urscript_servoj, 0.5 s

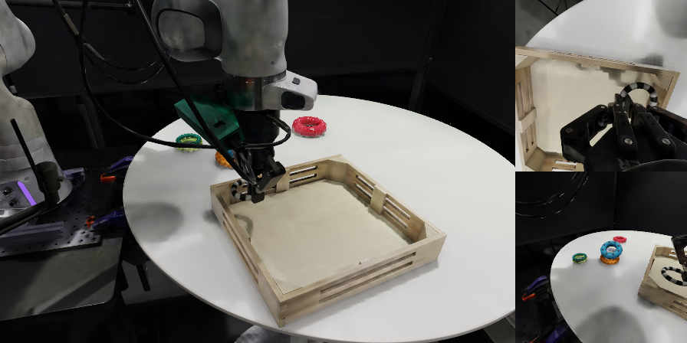R joints -15 11 -17 -125 4 136 -54, 474 -287 78, 1 1 -100, -35 94 0, 11. Camera 376 -760 434, 18 82 -54, 98 -20 1
servoj([-0.2685, 0.1900, -0.2888, -2.1892, 0.0643, 2.3701, -0.9414])
rq_move(222)

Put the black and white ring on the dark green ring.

servoj([-0.2525, 0.1756, -0.3022, -2.2015, 0.0463, 2.3627, -0.9219])
rq_move(255)
